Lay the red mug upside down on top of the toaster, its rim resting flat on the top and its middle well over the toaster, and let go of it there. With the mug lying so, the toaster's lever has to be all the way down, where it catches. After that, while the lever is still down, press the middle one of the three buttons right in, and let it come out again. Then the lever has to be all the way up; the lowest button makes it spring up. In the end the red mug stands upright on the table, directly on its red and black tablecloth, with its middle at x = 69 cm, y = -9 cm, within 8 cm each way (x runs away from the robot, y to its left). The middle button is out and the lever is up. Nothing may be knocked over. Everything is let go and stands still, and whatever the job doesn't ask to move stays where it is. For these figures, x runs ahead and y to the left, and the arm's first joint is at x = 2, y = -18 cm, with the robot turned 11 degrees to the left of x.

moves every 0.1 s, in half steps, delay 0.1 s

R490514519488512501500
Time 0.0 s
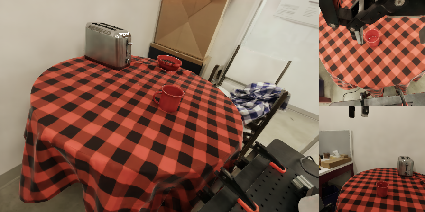C532 R575475345486599491416483449088e634421243

R480528538478522502500
R472546557468532503500
R466554572462538504500
R473540561470530503500
R475544563470530503500
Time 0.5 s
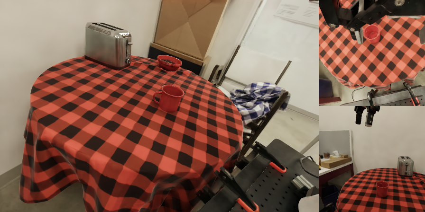C532 R572483351482596478410475465088e629415253

R475546565472532503500
R478540557476530505500
R478548559474530503500
R478556561472530503500
R478554559474528503500
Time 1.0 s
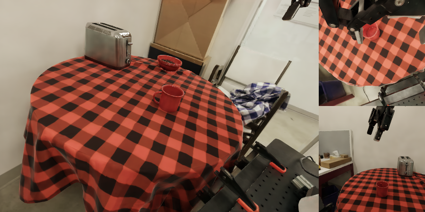C532 R568493359475591466407469483088e620409270

R479562563474528503500
R479568563472530503500
R478566561474530503500
R481570562472530503500
R479572563472530503500
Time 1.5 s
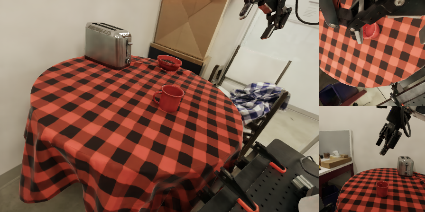C532 R564506367467584456406465503088e611408287

R481572562472528503500
R481576562472528503500
R481578562470528503500
R482574558470526505500
R482576554468524505500
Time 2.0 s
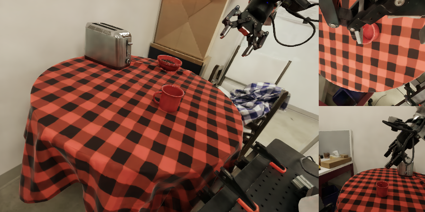C532 R560521376457575450410464525088e601413305

R484576552468524505500
R483570550468522505500
R483570548467524508500
R481572548465524508500
R483564544468522505500
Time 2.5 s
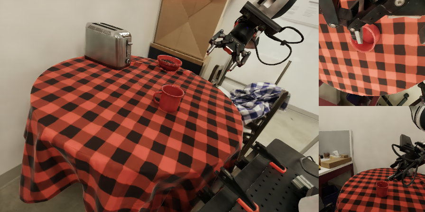C532 R557536383446564445416467544088e593423323

R481568544466524506500
R475570543462526506500
R478556537466522506500
R478562537462524506500
R476566537461528508500
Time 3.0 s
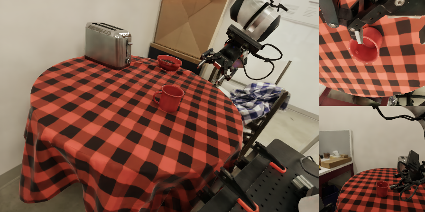C532 R554550388437552442424474560088e590436338

R472566537455532509500
R473568533453532509500
R481546526463522508500
R480538522463522508500
R478528519463524508500
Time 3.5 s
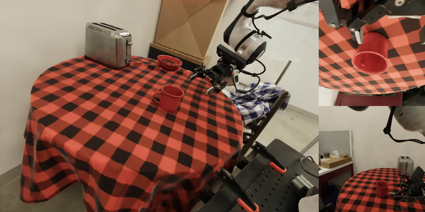C532 R551563391425536444437487576088e591450348

R480516516469520507500
R479512510475516507500
R478508504480510504500
R476502503484508504500
R476500503486506504500
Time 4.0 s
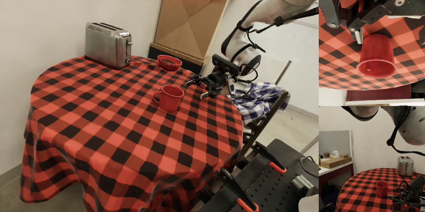C532 R548568391420528447443495582088e593457352

R478498502488506503500
R480500502488508503500
R482500502490508503500
R482502502490508501500
R486500502490506501500
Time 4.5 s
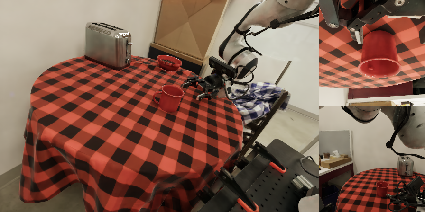C532 R544570390419524447445497583088e592459353

R490498503492506501500
R492496505494506501500
R495494507494506501500
R495492507494504501500
R495492507494504501500
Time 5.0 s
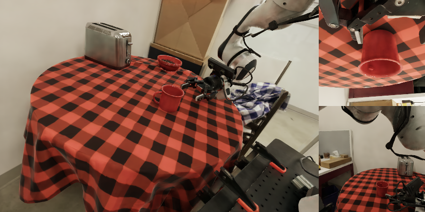C532 R543570390418524447446498584088e592460353

R497494506494504501500
R499494506
R500496504
R500496504
hold
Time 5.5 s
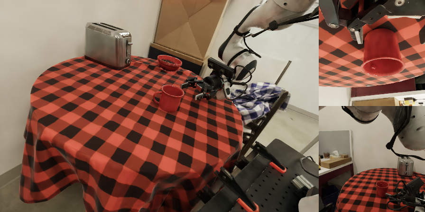C532 R543570391417522449447500585088e593460353

hold
hold
hold
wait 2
R479510488
R458518481
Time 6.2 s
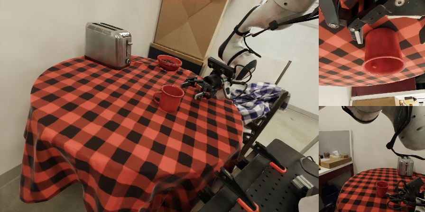C532 R542569391417522448447500585088e592460353

R458518481
R455522475
R457524475504500496500
R461522476503502494500
R474518481503502494500
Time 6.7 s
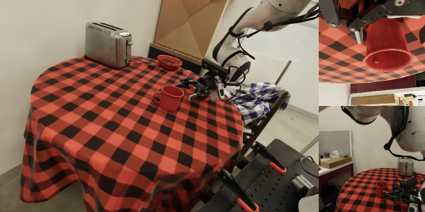C532 R535571388417519447446500584088e590461353

R478516482503502494500
R482514484506502495500
R482514484506504495500
R486512485506504495500
R486512483506502495500
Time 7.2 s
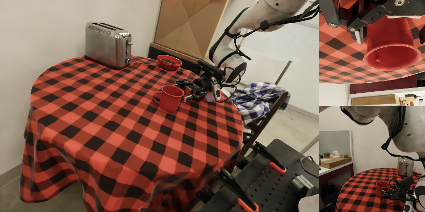C532 R531572385417519447446501584088e588461353

R486510483506502495500
R484510484506502495500
R484510482506502495500
R488510485506502495500
R493508487508502495500
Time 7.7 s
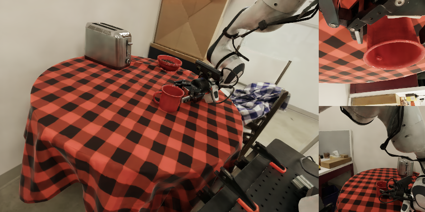C532 R528573384417519447446501584088e587461352

R497508490508502495500
R499506492508502495500
R499506492508502495500
R499506492508502495500
R499502490506502495500
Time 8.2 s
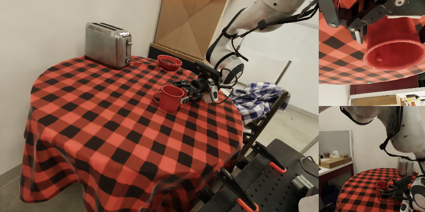C532 R528574384417520448447501585088e587461352

R499498492
R502496496
R504498498
R504500502
R504502502
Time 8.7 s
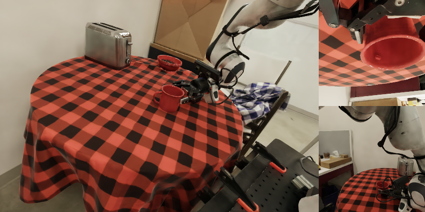C532 R527573382417523449447500585088e586458351

R502504502
R500504502
hold
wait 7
R500502502500498502460
R500502502500498502460
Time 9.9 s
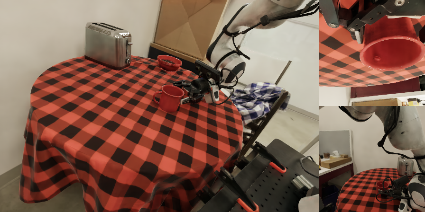C532 R528574382417523449447500585085e586458351

R500500502500498502460
R500500500500498500460
R502500500500498500460
R502500500500500500460
hold
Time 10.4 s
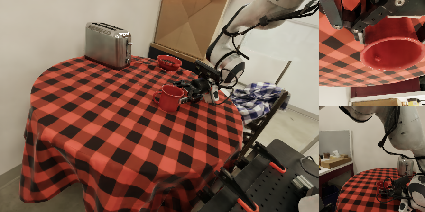C532 R527574383417523449447500585081e586457350

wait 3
R502468500504500502490
R500434500508500501490
R498416504525502503490
R494402503539504504490
R490406503549506503490
R488414501553510502490
R482424504555510502490
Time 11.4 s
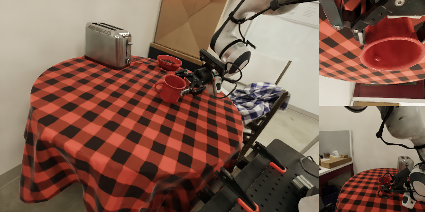C532 R527564387417529453447483583081e586449346

R480430504557510502490
R479434510557510502490
R477436515557510502490
R476436521556510500490
R475438525556510500490
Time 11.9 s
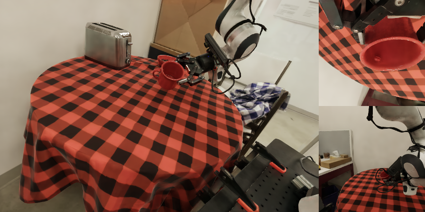C532 R522553393414542470451451572081e586434335

R471440527556510500490
R467440530556510500490
R465444534556508500490
R464446536556508500490
R462448538556506500490
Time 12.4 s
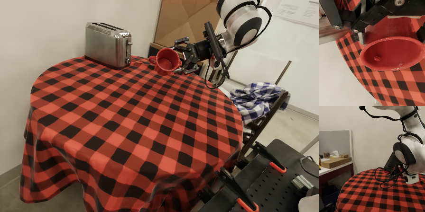C532 R515545403413548490454428552081e585427327

R462450540556506500490
R460452543556506498490
R461452547556506498490
R458454553558506498490
R456454557558506498490
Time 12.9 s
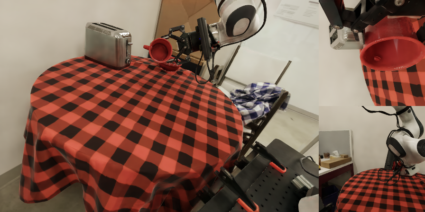C532 R507538413413548510456414524081e583425324

R454456559558504496490
R454460559556504496490
R453466564556504496490
R451472566556504496490
R451478566556504496490
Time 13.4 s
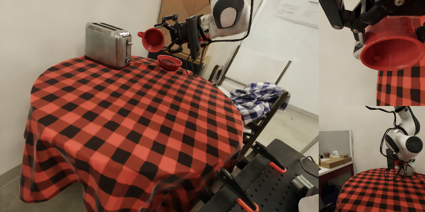C532 R498531424413541527456411493081e580426323

R451482566556504494490
R451484566556504494490
R449484566556504494490
R451484564558502494490
R451484564556502494490
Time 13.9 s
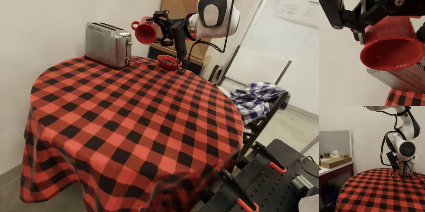C532 R490527434413531539455418465081e576431326

R452484562556502494490
R452484562556500496490
R452484558558500498490
R454486557558500498490
R456488553558500498490
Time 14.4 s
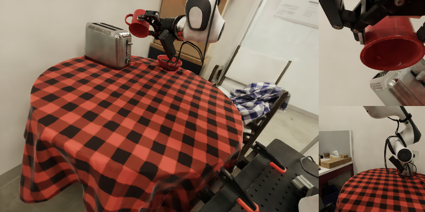C532 R481524445414515548454439436081e570439331

R455490551556498498490
R457490547556498498490
R459490545556498498490
R460492543558498498490
R460492539558498500490
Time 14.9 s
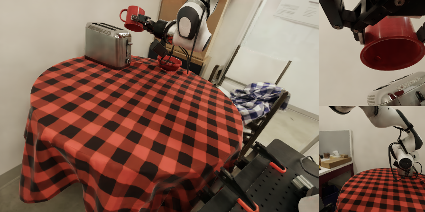C532 R474523453412498548455465418081e565450336

R460496537556498500490
R458498535556498500490
R452504537548502501490
R450506538537504504490e489592531
R450508536529506505490e493588527
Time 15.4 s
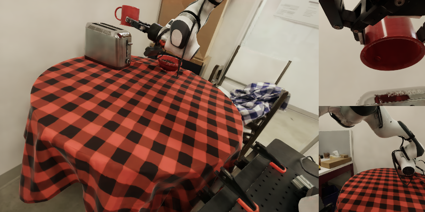C532 R467523458412484544456493410081e562462341

R463502530519506504490
R473500531511508505490
R482498534507510505490
R484498534503510506490
R485500532500510504490
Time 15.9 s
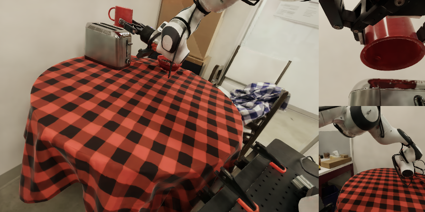C532 R460525460412479543456500410081e560472343

R487502530500510504490
R489502529500510504490
R489502527500510504490e512534515
R491500525500510502490e514528515
R499498524498510502490
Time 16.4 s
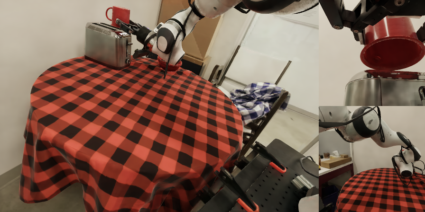C532 R456526462414477545454500411081e559478344

R504496522500506500490
R506494517
R504496514
R503496512
R503498508
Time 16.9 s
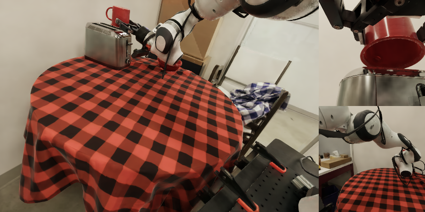C532 R457526464415477547452500412081e560480345

R503498506
hold
hold
R498502498
R498502496
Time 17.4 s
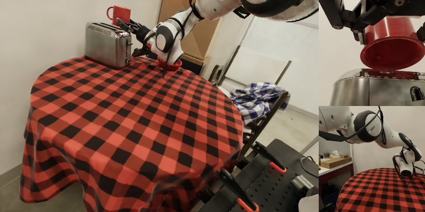C532 R457526465415477547451500413081e561481345

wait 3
R494504501
R490506503
R488508503
R484510504
R482510504
R482508504
R482508504
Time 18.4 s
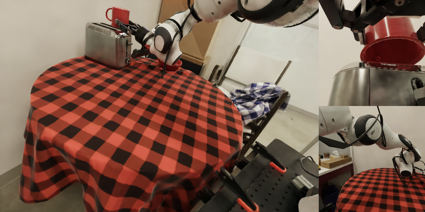C532 R455527465415477548451501413081e561484345

R481508506
R482508504
R482510504
R482512504
R484510502
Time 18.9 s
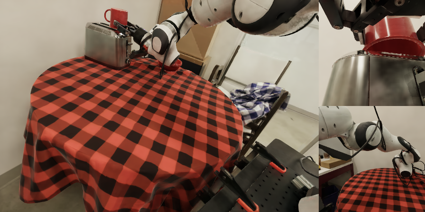C532 R454529467415477548450503413081e560489345

R486512500494498505490
R488514499494498505490
R490512499494498505490e506530501
R492512499494498505490e506530501
R494518499
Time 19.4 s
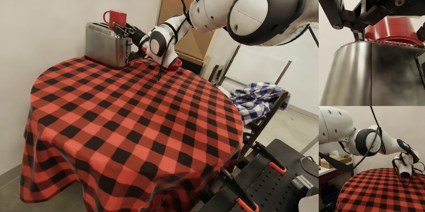C532 R452531467415477548451501413081e561494345

R500500500500500500490
hold
hold
hold
hold
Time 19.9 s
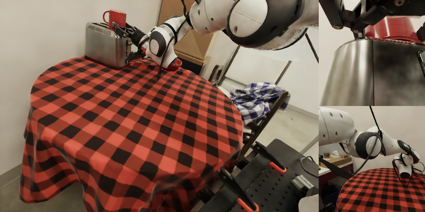C532 R452531467415476548450501413081e561496345

hold
R500500498498500500514
R500500498498500500507
R500500498498500500507
hold
hold
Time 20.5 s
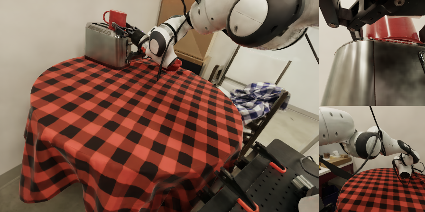C532 R452530467416476548450501413088e561495346

hold
hold
hold
hold
hold
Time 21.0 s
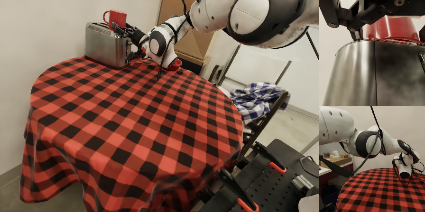C532 R452531467415477548450501413088e561494346

hold
R517498492
R532494482
R557492468495492492500
R578488457490486485500
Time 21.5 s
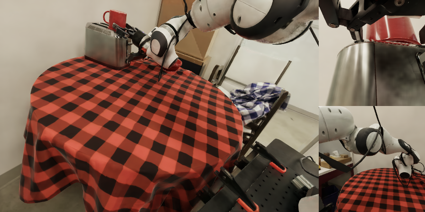C532 R455532465415478548451501413088e562488346

R566486461491486487500
R565492465484488480500
R561504467479488472500
R555518474476490462460
R552522482473496457460e490416467
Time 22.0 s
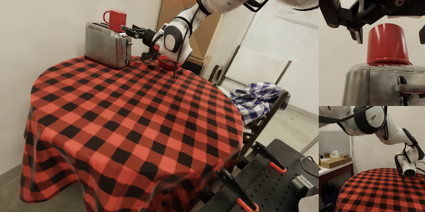C532 R465532460409494542458502409085e565470346

R541524491473502457460e478436462
R526526497473506457460
R510532503473510457460
R501534508476514460460
R497526512483512472460
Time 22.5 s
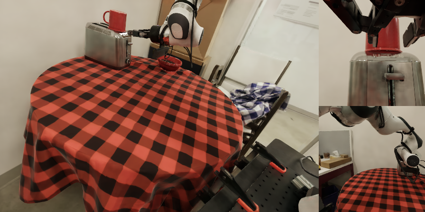C532 R470538459413524543456500410041e564460341

R494520517490510483465
R494518521493506493474
R494518523496506496485
R495520525496504498494
R490524523
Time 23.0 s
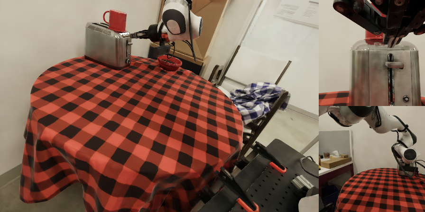C532 R471542458418536545452500412000e560460339

R486524524498504498500
R485518524
R485512524
R484506522
R484502522
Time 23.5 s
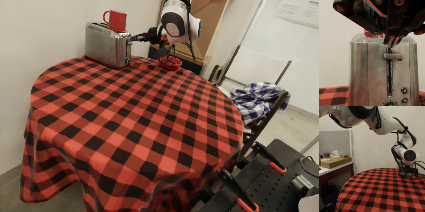C532 R472545458419538545452500412000e560462339

R484502522
R484502522
R484500520
R484494518
R487486513
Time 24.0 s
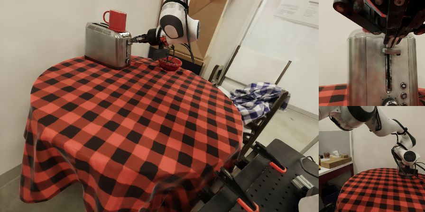C532 R471547459420539545451499413000e559464339

R491482511
R497486506
R500492502
R504498500
R504502498
